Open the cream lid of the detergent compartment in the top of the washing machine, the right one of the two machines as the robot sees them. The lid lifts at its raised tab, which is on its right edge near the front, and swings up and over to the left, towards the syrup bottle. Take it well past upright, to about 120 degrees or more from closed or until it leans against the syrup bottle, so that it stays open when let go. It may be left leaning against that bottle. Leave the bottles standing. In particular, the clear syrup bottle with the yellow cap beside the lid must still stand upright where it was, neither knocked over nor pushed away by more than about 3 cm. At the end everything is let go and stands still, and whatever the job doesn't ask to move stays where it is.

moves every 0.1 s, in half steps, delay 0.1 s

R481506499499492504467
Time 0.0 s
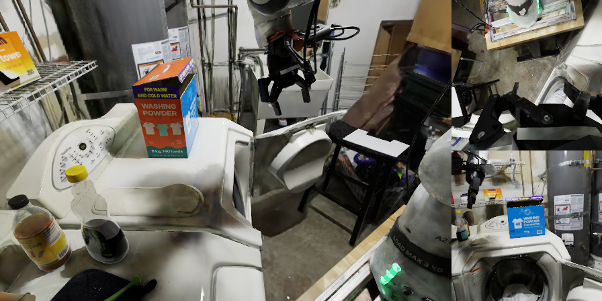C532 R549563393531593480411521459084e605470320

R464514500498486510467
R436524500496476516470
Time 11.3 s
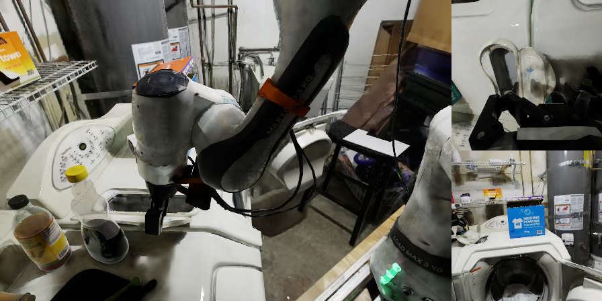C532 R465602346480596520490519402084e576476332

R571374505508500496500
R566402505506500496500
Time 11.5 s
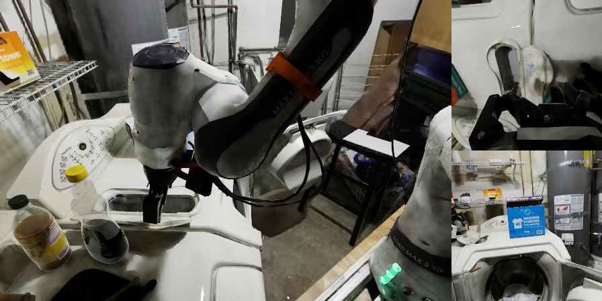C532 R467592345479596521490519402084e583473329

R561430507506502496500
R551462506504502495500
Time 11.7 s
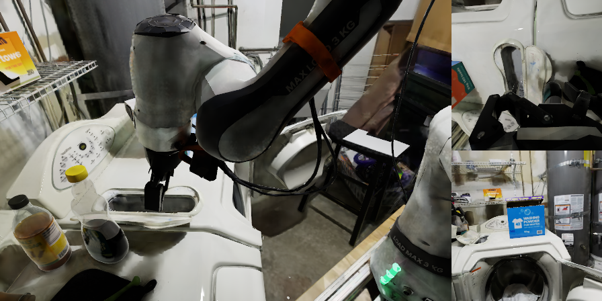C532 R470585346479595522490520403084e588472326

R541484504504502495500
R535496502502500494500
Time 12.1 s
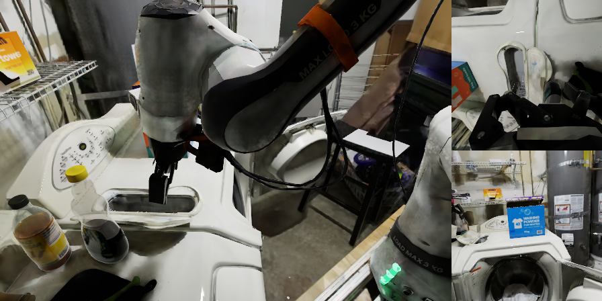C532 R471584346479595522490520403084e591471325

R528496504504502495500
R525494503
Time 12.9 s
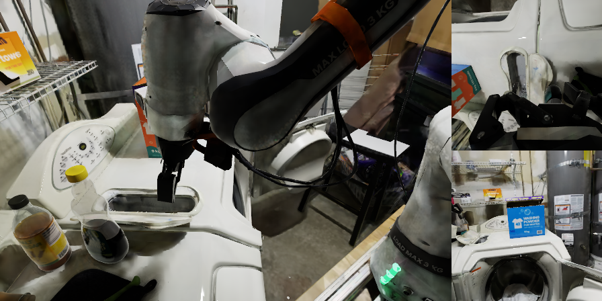C532 R475583346481595524490522403084e594471324

R496504501
R496504501
R496504501
R496504501
R496504501
R496504501
R496502501
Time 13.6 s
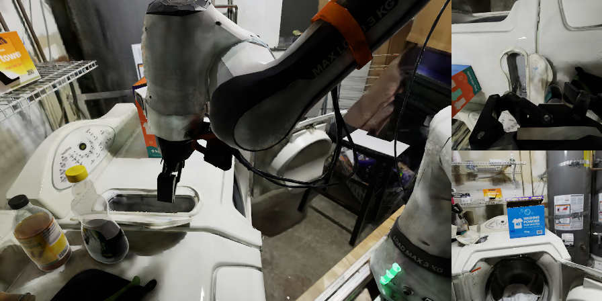C532 R475583346481595524490522403084e594471324

R496502501
R496500501
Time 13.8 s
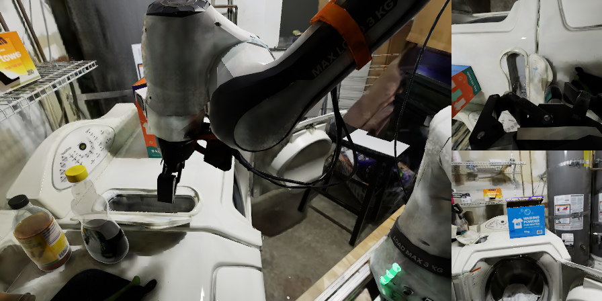C532 R475584346482595524490522403084e594471324

R496500501
R496498501
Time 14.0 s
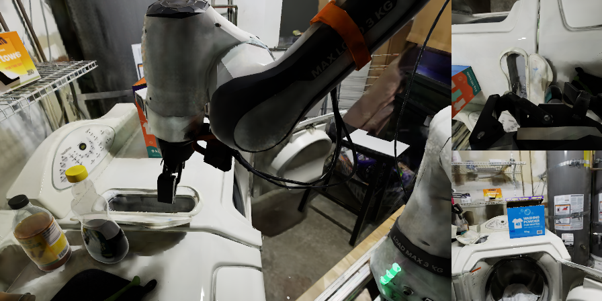C532 R475584346482595524490522403084e594471324

R496498501
R496498501
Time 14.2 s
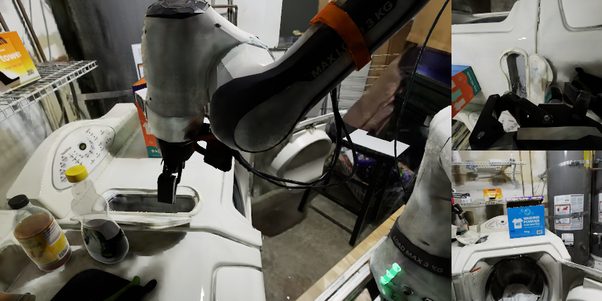C532 R475584346482595524490522403084e594471324

R496498501
R496498501
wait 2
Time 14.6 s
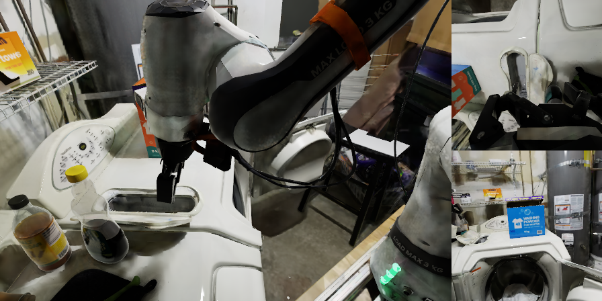C532 R475583346481595524490522403084e594471324

hold
hold
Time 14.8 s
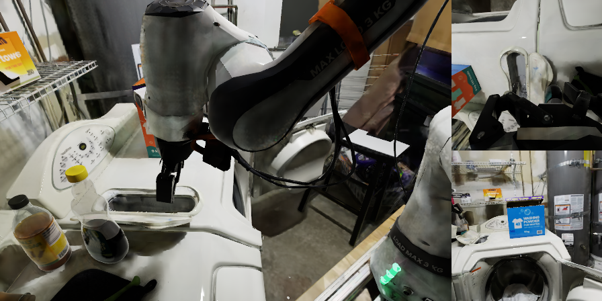C532 R475583346481595524490522403084e594471324

hold
hold
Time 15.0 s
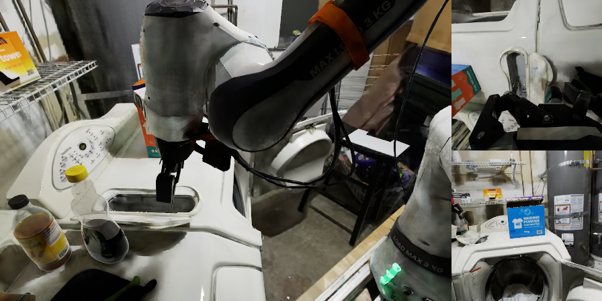C532 R475583346482595524490522403084e594471324

hold
hold
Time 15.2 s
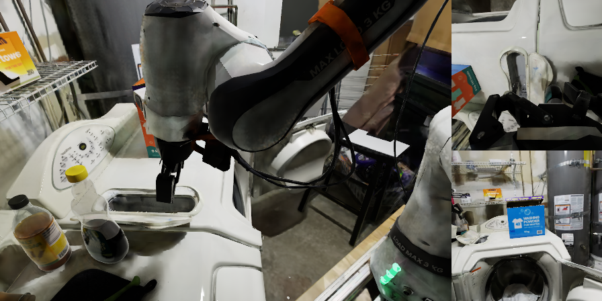C532 R475583346482595524490522403084e594471324

done
